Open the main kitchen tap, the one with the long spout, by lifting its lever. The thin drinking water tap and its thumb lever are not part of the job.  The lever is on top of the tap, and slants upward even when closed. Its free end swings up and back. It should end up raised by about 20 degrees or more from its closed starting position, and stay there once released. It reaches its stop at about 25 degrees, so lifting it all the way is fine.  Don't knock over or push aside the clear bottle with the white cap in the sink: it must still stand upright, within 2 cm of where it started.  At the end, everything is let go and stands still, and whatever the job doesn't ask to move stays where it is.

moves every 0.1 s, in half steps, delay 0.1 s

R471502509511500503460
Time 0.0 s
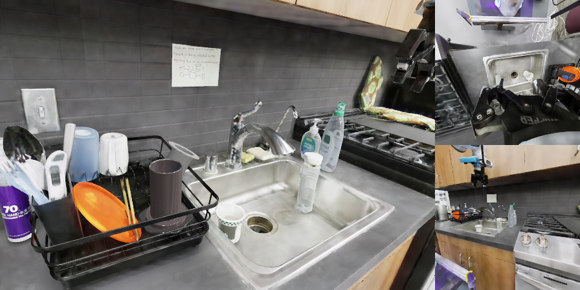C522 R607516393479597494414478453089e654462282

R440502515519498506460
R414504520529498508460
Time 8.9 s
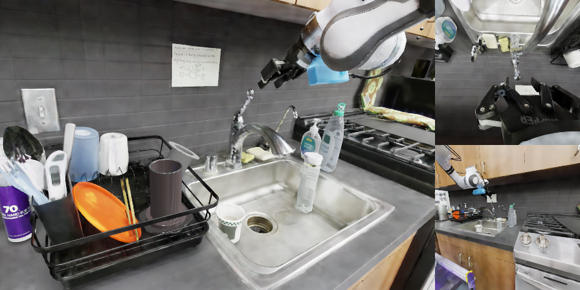C522 R539526437458569559419501441064e630456310

R518518461496500500516
R515518468496500500508
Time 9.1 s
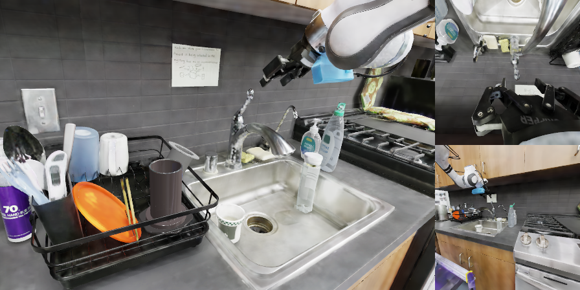C522 R541525434458569559419501441085e631456308

R514514470
R510508472
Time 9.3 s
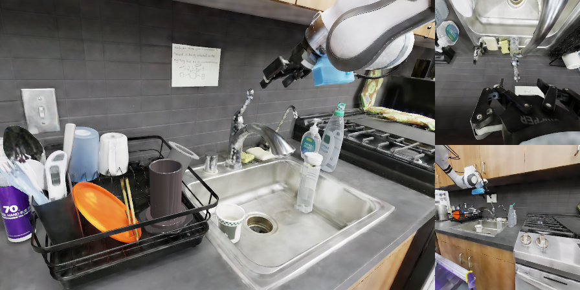C522 R541526434458570558419501441089e631456307

R510502479
R507498487
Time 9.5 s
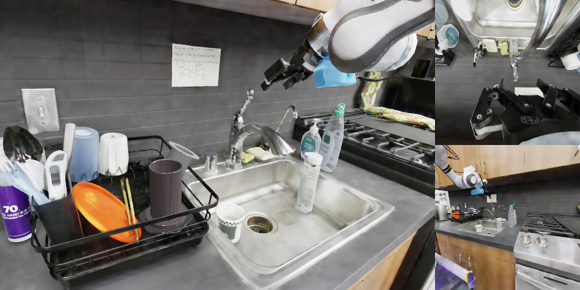C522 R541527432458571557419500441089e632456306

R504498495
hold
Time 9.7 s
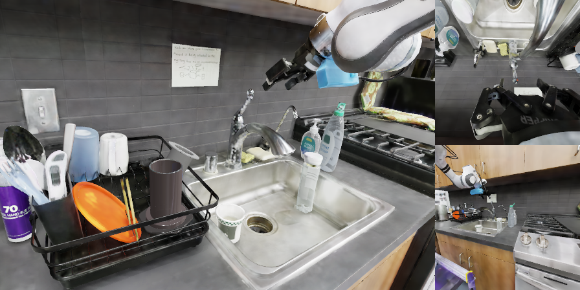C522 R542527430458570557419500441089e633456305

R498502505
R497502506
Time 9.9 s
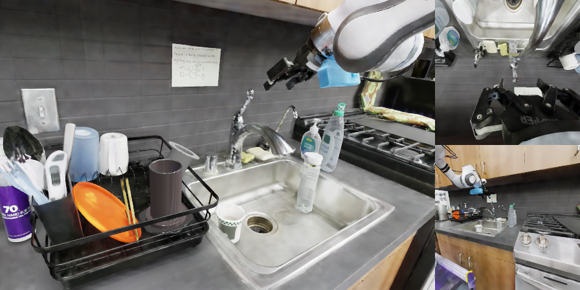C522 R543527430458570557419500441089e634456304

R496502505
R496502505
R496502505
R497502506
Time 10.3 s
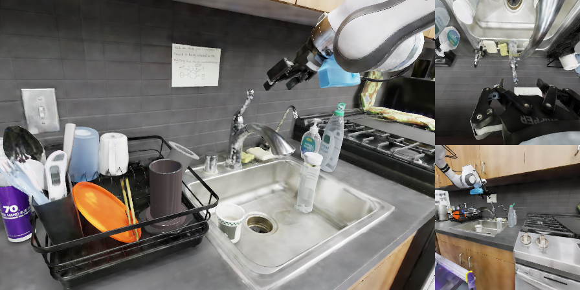C522 R543527430458570557419500441089e634456304

R497502506
R497500506
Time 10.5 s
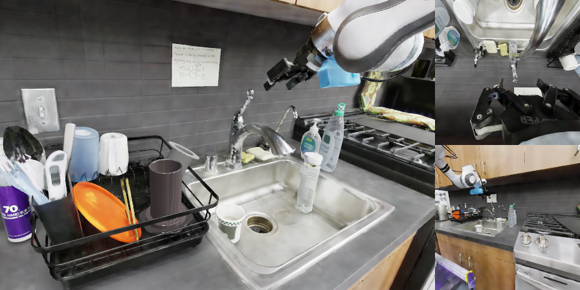C522 R543527430458570557419500441089e634456304

R497498506
R496498505
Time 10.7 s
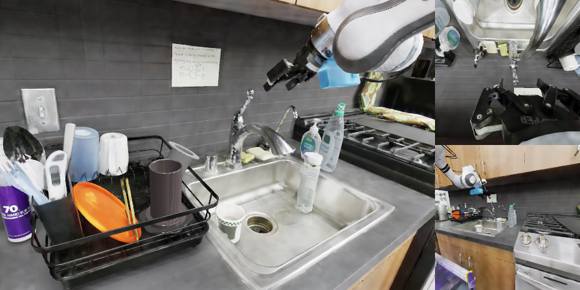C522 R543527430458571557419500441089e633456304

R497498504
hold
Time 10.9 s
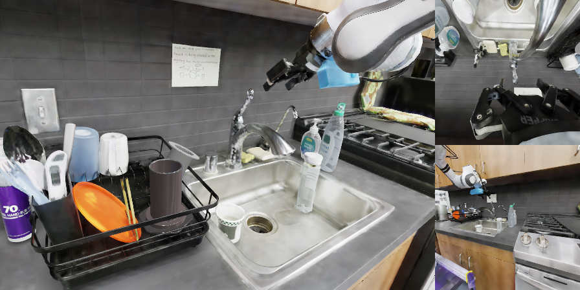C522 R542527430458571557419500441089e633456305

hold
hold
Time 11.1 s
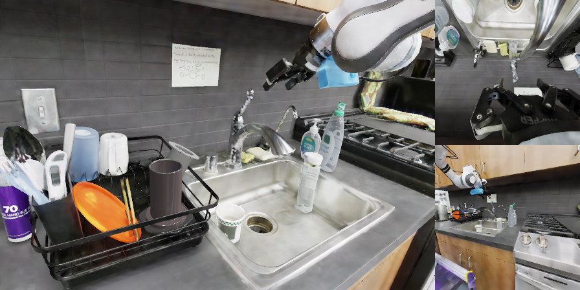C522 R542527430458571557419500441089e633456305

hold
hold
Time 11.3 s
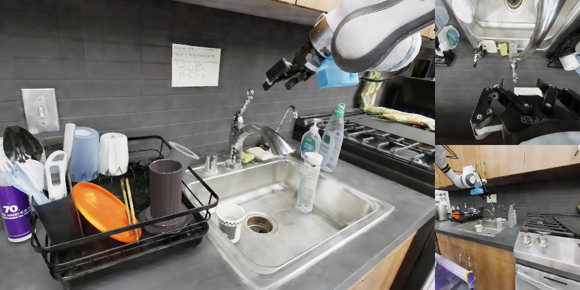C522 R542527430458571557419500441089e633456305

hold
hold
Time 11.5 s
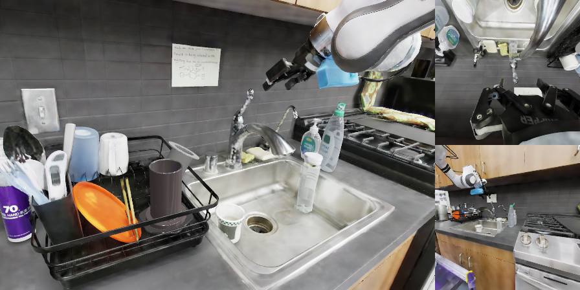C522 R542527430458571557419500441089e633456305

hold
hold
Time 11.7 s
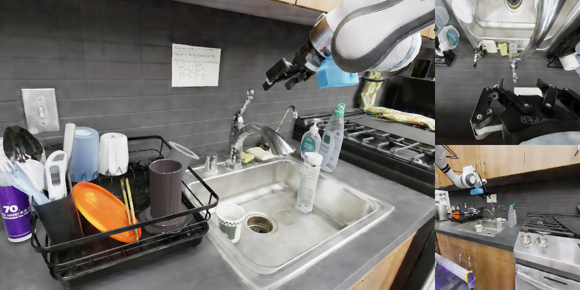C522 R542527430458571557419500441089e633456305

hold
hold
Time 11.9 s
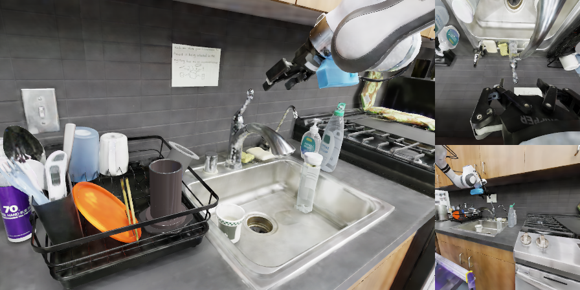C522 R542527430458571557419500441089e633456305

hold
hold
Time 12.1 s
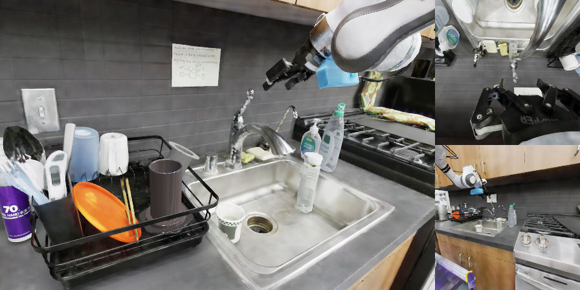C522 R542527430458571557419500441089e633456305

done
